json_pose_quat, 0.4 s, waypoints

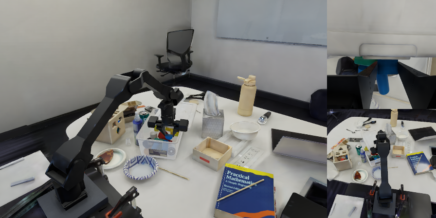R 508 109 94, 18 12 -98, 51 -86 -1, 33. Camera -104 -474 646, 63 64 -44, 70 -72 -3
{"arm": {"position": [0.508, 0.109, 0.094], "rotation": [0.035, -0.959, -0.261, -0.103], "gripper": 0.033}}

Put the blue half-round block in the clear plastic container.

{"arm": {"position": [0.510, 0.110, 0.089], "rotation": [0.034, -0.958, -0.262, -0.108], "gripper": 0.047}}
